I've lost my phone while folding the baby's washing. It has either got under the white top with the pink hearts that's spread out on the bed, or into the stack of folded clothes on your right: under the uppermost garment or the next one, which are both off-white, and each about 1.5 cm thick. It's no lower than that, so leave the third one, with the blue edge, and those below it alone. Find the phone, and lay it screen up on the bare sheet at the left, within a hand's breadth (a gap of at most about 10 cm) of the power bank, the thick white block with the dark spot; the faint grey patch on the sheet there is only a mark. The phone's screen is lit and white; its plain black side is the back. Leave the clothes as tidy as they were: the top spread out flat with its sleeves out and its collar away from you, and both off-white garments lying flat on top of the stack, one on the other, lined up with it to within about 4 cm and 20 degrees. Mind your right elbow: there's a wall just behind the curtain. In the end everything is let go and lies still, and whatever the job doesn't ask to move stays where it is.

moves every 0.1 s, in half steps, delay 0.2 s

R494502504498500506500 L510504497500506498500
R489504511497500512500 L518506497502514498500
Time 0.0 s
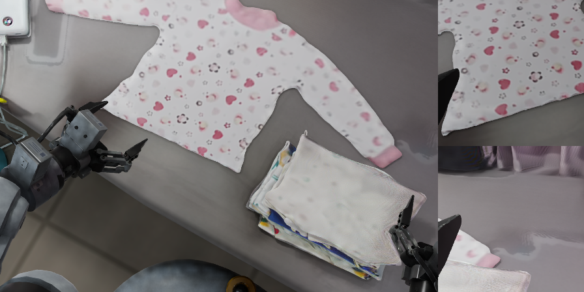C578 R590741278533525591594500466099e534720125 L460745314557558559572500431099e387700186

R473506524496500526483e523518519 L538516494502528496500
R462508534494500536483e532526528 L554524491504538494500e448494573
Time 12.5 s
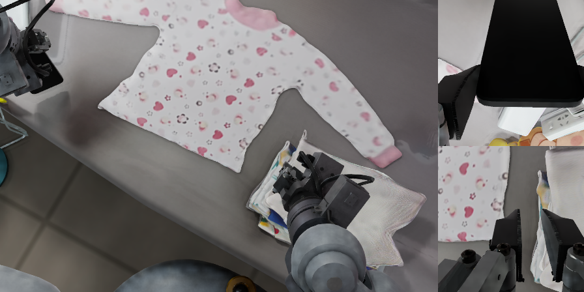C578 R528753296495582557583535456017e597721196 L410752343488595529407500463070e363654257

R504502500e529470518 L519518487541522514490e499464484
L519520489543522509490e504464500
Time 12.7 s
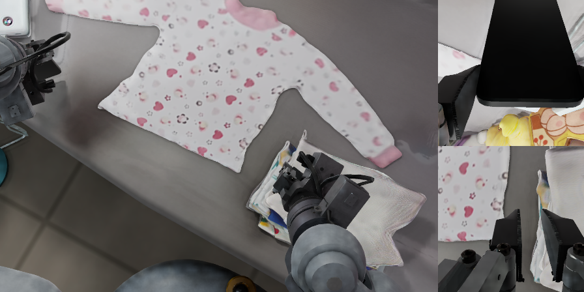C578 R528753296495582557582536456017e598720197 L410753343485588545405500469070e362651253

L513526485541522510490
L509534485539520508490
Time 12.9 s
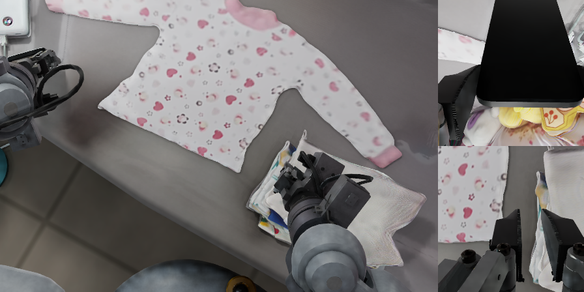C578 R528753296495582557583535456017e599718198 L411755344486575565402500479070e362647253

Re523474517 L511540489536520506490
Re525470521 L504546492530516504490
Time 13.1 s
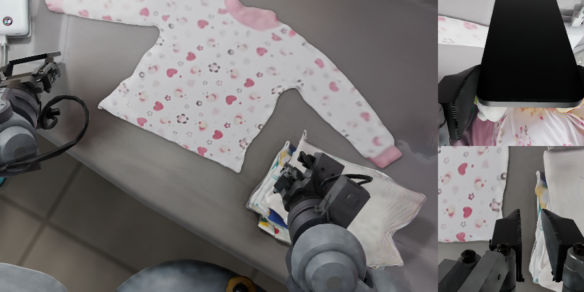C578 R528753296495582557583535456017e600718198 L411757344488566574401500484070e363647256

R504500502 L498550494526512504490
L496542498522510505490
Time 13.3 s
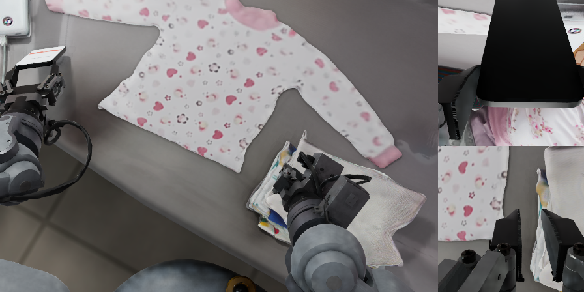C578 R528753296495582557583535456017e602716199 L412761343493556582400501491070e365650262

L498536498518508503490
Re521474517 L498518506514504501490
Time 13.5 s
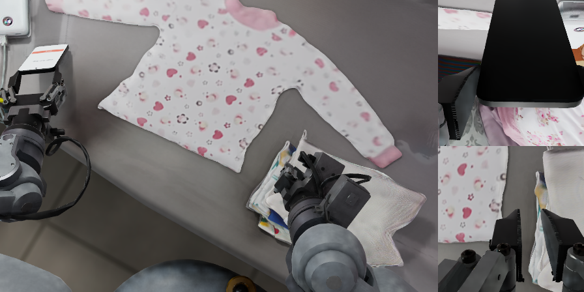C578 R528753296495582557583535456017e602715200 L412766342495549587400500495070e366654266

Re523468521 L506512508514504499490e483560451
R504498502 L510510505510504497490e488548461
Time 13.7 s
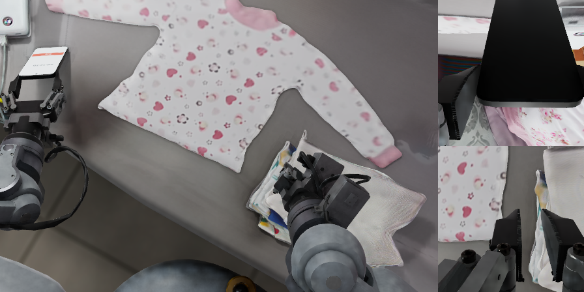C578 R528753296495582557582536456017e603714200 L410767342496546588400499496071e366657265

L512508505e493530478
L510502505
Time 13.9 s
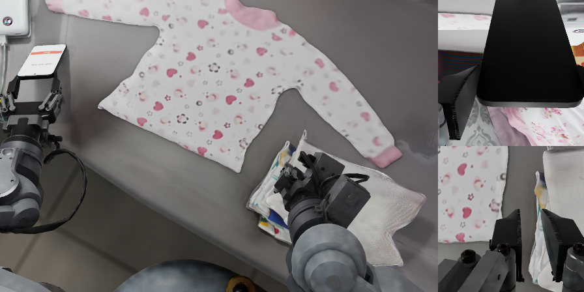C578 R528753296495582557583535456017e605712201 L410768342497543590400499497071e364661262

L502498504
L502498504
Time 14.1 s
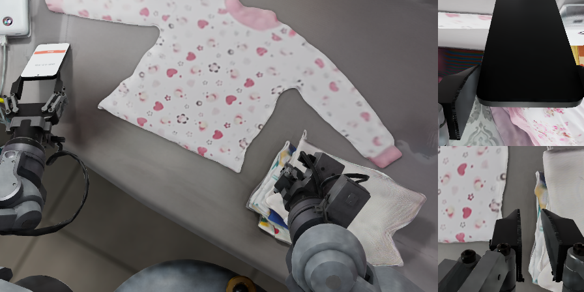C578 R528753296495582557583535456017e605712202 L411768342498543590400500497071e364663261

L502498504
L502498504
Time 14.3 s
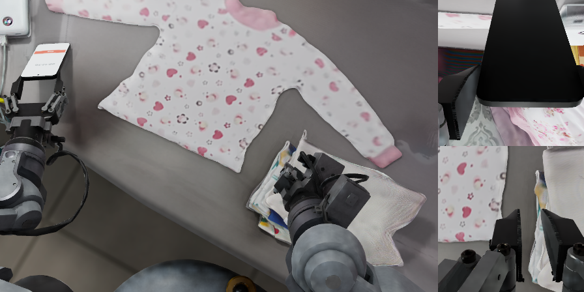C578 R528753296495582557583535456017e605712202 L411768342498543590400500497071e364663261

L502498504
L504504498494500500504
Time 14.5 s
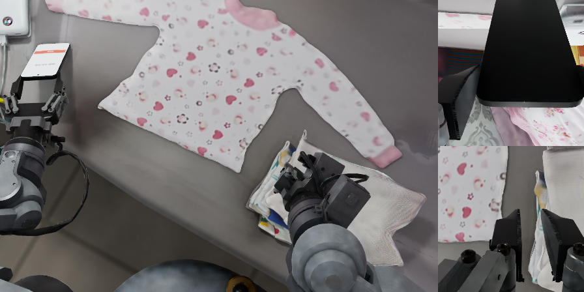C578 R528753296495582557583535456017e605711202 L411768343498543590400500497070e364663261

L506510492488500501500
L507526476472500500500e482500435
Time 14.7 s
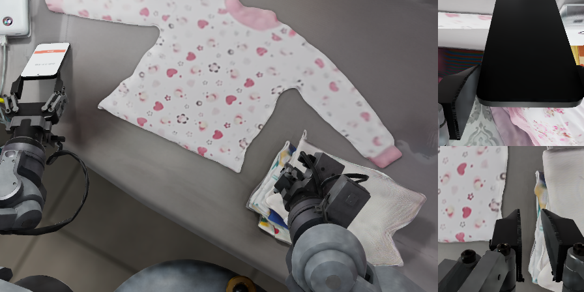C578 R528753296495582557583535456017e605711202 L412768343497544590400500497071e364663260

L506538466460500498500e482498427
L504538470458498497500
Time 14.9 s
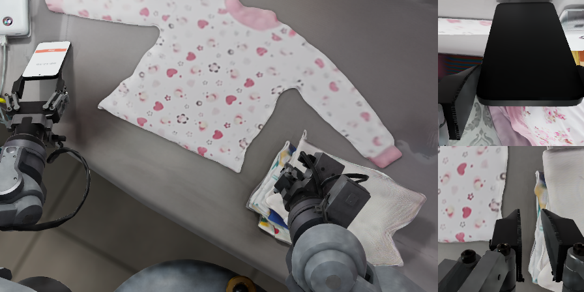C578 R528753296495582557583535456017e605711202 L412772341497552585400498498071e363662255

L506542472456500497500
L505542478460500498500
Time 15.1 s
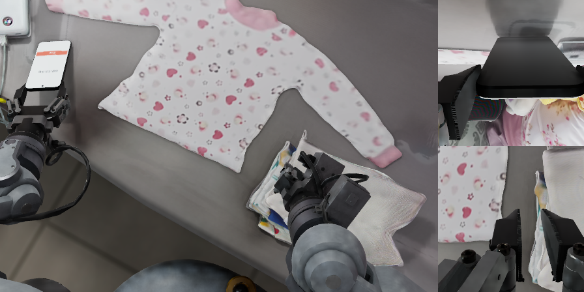C578 R528753296495582557583535456017e605711202 L412776337497566575400499497071e361662250

L501540482464500498500
L499538490470502500500
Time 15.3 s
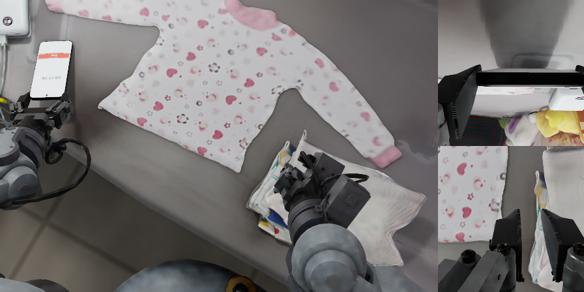C578 R528753296495582557583535456017e605711202 L413781334498579562400500497070e361662250

L498532498478500499500e509490544
L498524500488500501500e508490540
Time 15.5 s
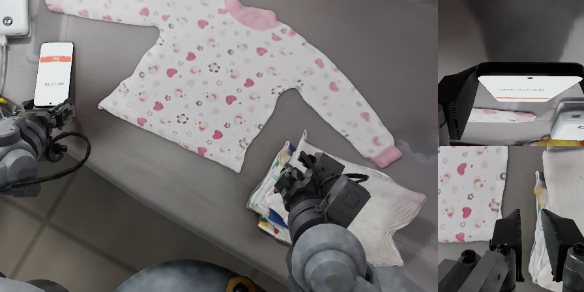C578 R528753296495582557583535456017e605711202 L413784333499584555400500498070e362661253

L496520496494500502500
L496516492
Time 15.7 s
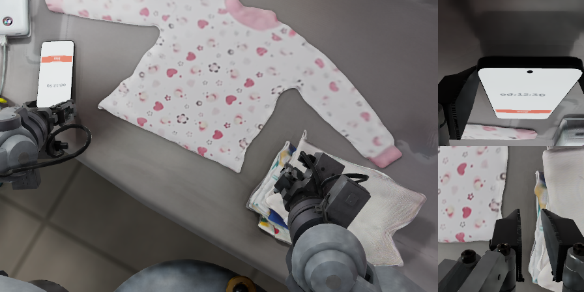C578 R528753296495582557583535456017e605711202 L413786333499586551400500498070e363661256

L496510494
L496506496
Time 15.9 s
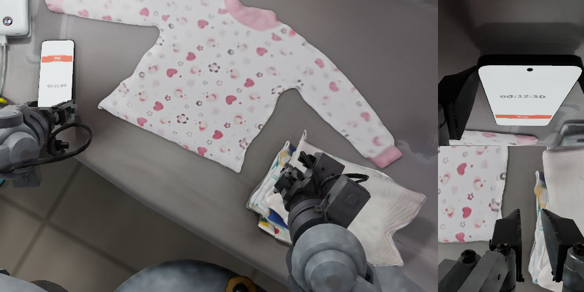C578 R528753296495582557583535456017e605711202 L413788333498587550400500497070e363660258

L498504496
L498504496
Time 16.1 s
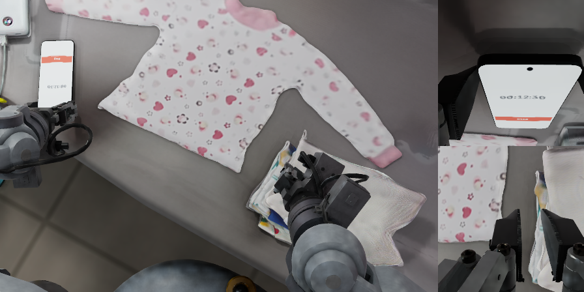C578 R528753296495582557583535456017e605711202 L413788333498587550400500497070e363660259

L498502496
L498502496
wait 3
L500502498498500500522
L500502498498500500522
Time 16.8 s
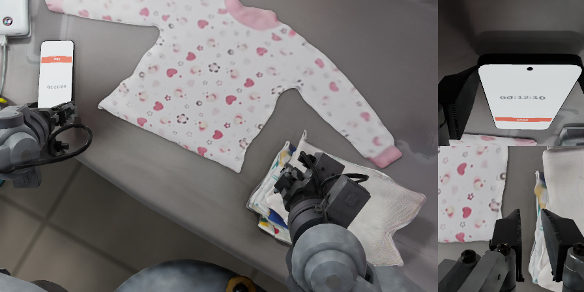C578 R528753296495582557583535456017e605711202 L413789332498587549400499497072e363660259

L500498502500500500517
hold
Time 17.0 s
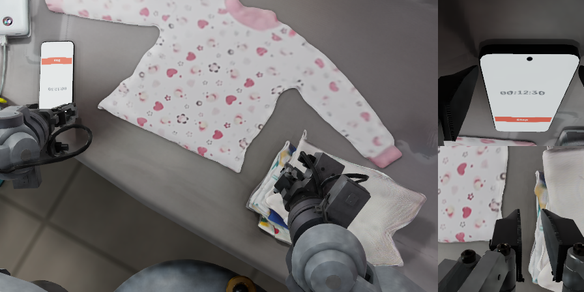C578 R528753296495582557583535456017e605711202 L413789332498587549400499497088e363660259

L500482502
L500468498
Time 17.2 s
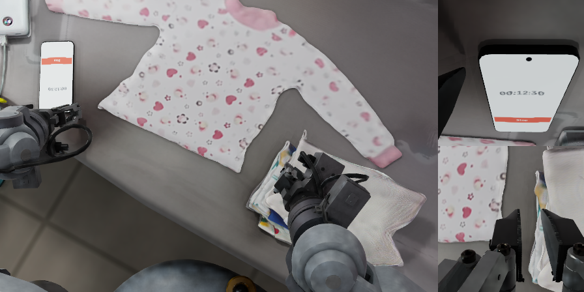C578 R528753296495582557583535456017e605711202 L412788332498587549400499497091e363660257

L506432492
L509404485
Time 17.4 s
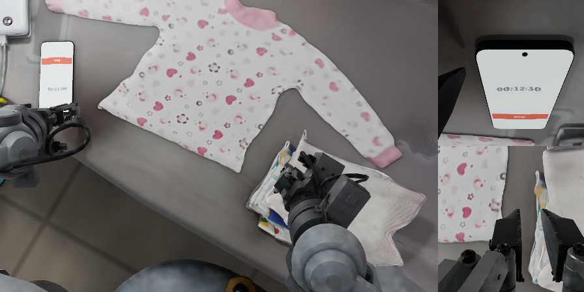C578 R528753296495582557583535456017e605711202 L412786332498587549400499497091e362661253

L513398485e489480415
L515408483e496472432
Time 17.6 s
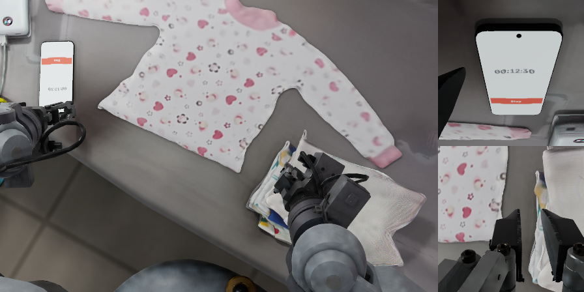C578 R528753296495582557583535456017e605711202 L411777330497587548400498497091e360660245

L509438483
L507460490
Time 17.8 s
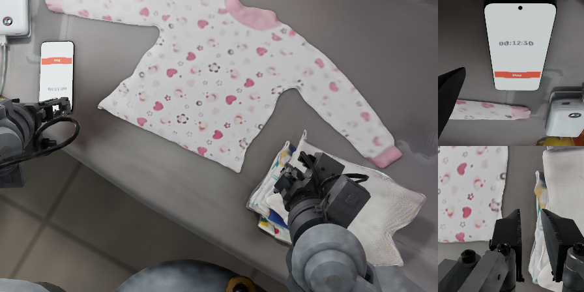C578 R528753296495582557583535456017e605711202 L412767329497587549400499497091e360658237

L506482496
L506494498
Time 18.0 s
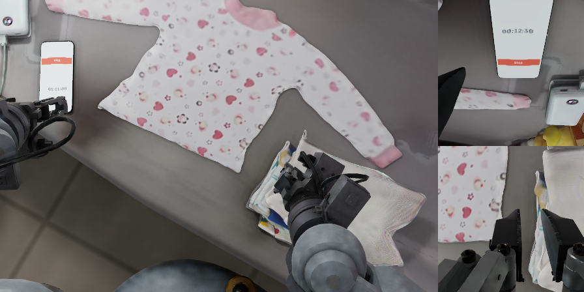C578 R528753296495582557583535456017e605711202 L412763328498587549400499497091e360657233

L504500498
hold
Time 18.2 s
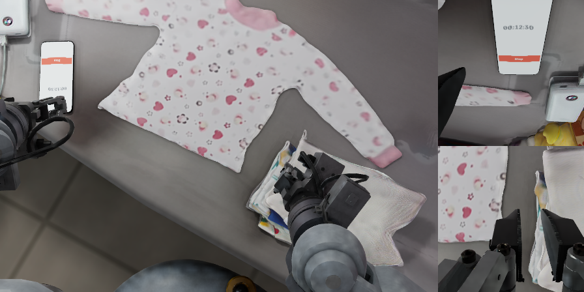C578 R528753296495582557583535456017e605711202 L412762328498587549400499497091e360657233

hold
hold
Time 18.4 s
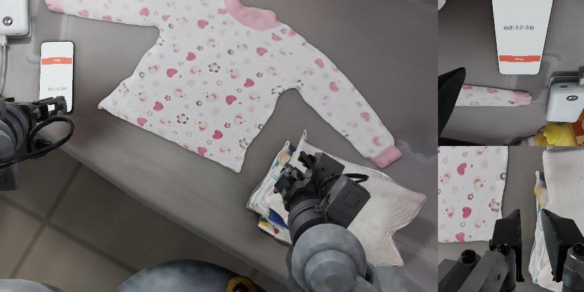C578 R528753296495582557583535456017e605711202 L413762328498587549400499497091e360657233

hold
hold
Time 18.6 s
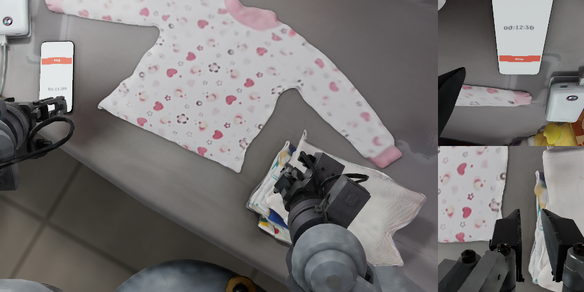C578 R528753296495582557583535456017e605711202 L413762328498587549400499497091e360657233

hold
hold
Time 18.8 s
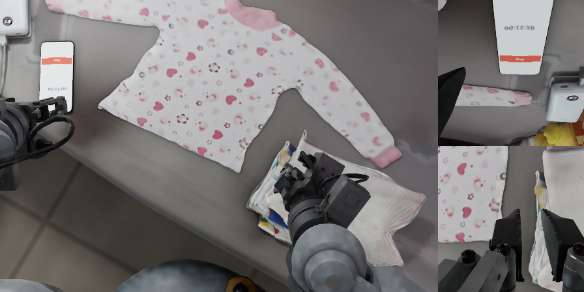C578 R528753296495582557583535456017e605711202 L413762328498587549400499497091e360657233

hold
hold
